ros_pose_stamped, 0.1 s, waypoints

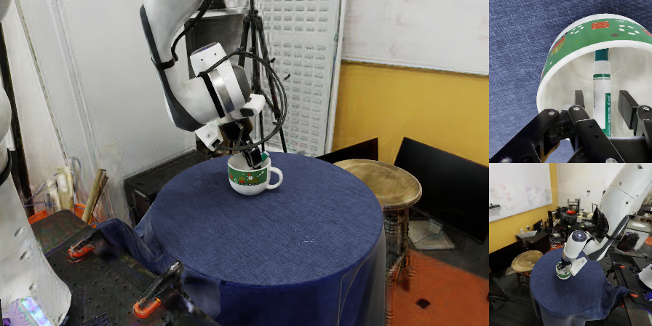R 607 26 71, 30 -16 -94, 47 88 0, 41. Camera -44 -475 501, 69 57 -46, 62 -78 -3
pose: {position: {x: 0.6071, y: 0.0258, z: 0.0706}, orientation: {x: 0.241, y: 0.955, z: -0.042, w: 0.168}}
gripper: {position: 0.0406}

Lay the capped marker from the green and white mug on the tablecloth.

pose: {position: {x: 0.6087, y: 0.0261, z: 0.0692}, orientation: {x: 0.241, y: 0.955, z: -0.041, w: 0.169}}
gripper: {position: 0.0401}
